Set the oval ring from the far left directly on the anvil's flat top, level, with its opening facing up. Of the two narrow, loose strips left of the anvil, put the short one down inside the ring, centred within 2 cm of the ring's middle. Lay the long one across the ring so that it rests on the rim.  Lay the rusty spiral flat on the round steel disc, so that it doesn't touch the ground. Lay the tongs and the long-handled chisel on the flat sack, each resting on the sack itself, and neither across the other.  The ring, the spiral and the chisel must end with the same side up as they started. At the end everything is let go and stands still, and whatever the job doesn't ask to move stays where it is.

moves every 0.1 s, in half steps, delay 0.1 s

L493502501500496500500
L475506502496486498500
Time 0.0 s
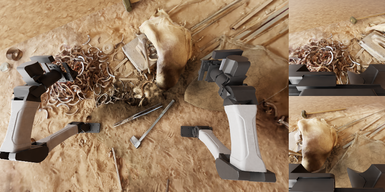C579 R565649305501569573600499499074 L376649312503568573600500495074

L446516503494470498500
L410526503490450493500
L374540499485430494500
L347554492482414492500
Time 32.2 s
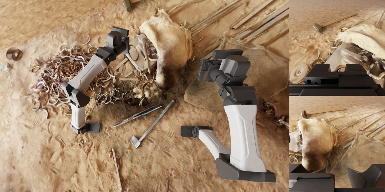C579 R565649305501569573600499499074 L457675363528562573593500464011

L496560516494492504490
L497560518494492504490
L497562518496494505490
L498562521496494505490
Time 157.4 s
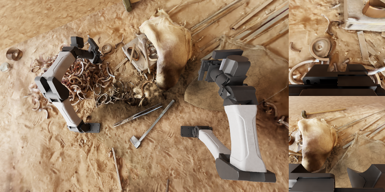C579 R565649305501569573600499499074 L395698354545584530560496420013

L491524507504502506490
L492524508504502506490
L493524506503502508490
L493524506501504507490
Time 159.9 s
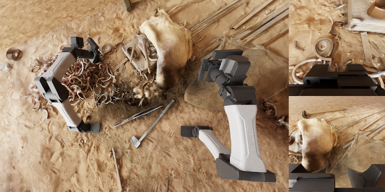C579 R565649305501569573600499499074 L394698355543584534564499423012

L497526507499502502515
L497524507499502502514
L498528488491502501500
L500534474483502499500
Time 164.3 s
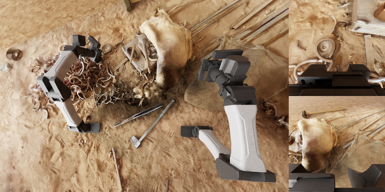C579 R565649305501569573600499499074 L395698357537586535569499427021

L506486507506502496500
L504488506
L501496503
L498504499
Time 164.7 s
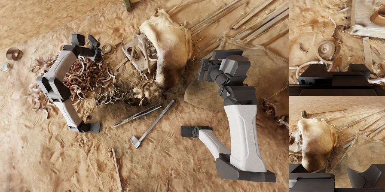C579 R565649305501569573600499499074 L397695358539584537568501427021

L494512498
L493514495
L493514495
L493514495
L493512495
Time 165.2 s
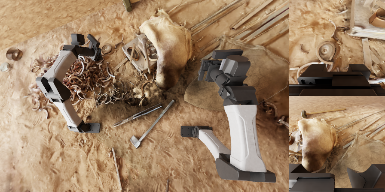C579 R565649305501569573600499499074 L397695358540584538568501427021

L494510498
L494506500
L496506500
L498506499
L498512499
L498518499496500500500
L496524498
L496528498
L499528497
L499532497
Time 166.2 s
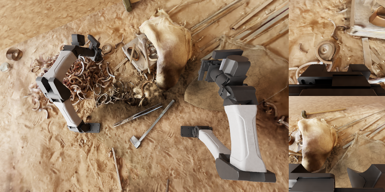C579 R565649305501569573600499499074 L397695358540584537568500427021

L499534497
L498534499
L498532499
L498532499
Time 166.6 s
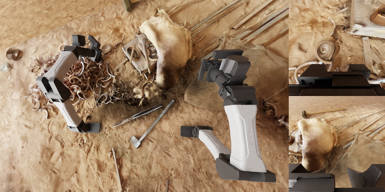C579 R565649305501569573600499499074 L397697357540584537568500427021

L498534499
L499532497494500500500
L499532497494500500500
L497532497494500500500
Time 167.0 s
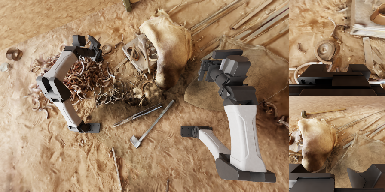C579 R565649305501569573600499499074 L397697358540584537568501427021

L499532497494500500500
L499532497494500500500
L499532497494500500500
L497530497494500500500
L496524494493498501500
L497516492493498501500
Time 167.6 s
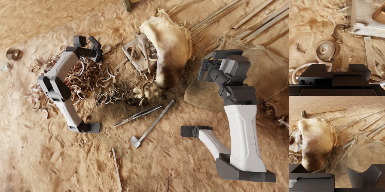C579 R565649305501569573600499499074 L397700358540584537568500426021

L498500495
L498500495497500501479
L498500495497500501479
L500500494497500501490
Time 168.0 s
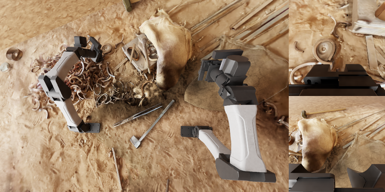C579 R565649305501569573600499499074 L397701358540584536568500427011

L503500493497500501491
L500500494497500501491
L500500494
L498500495
L498500495
L498500495
L500500496
L498500495
L498500495
L498500495
L500500496
L498500495
L498500495
L498500495
L498500495
L497500497
L501496498
L503490499500502500491
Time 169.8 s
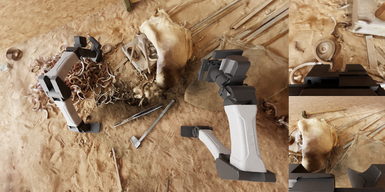C579 R565649305501569573600499499074 L396701358540584536568499427010

L506486502501504498491
L507482505503506497491
L509480508503508497491
L512478512506510496491
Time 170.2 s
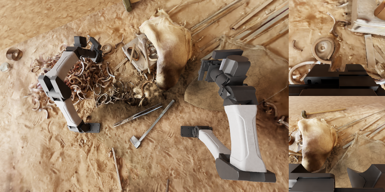C579 R565649305501569573600499499074 L396701357540585534568498427010

L514480513506512496491
L515478515509512495491
L517478516509514493491
L518478519509516493491
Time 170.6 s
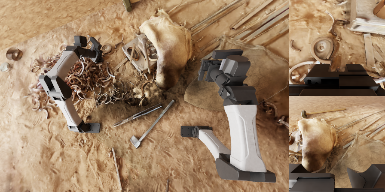C579 R565649305501569573600499499074 L396701356540586532567497425010

L522478520512518492491
L524478521512518492491
L525478524515520491491
L527478524515520491491
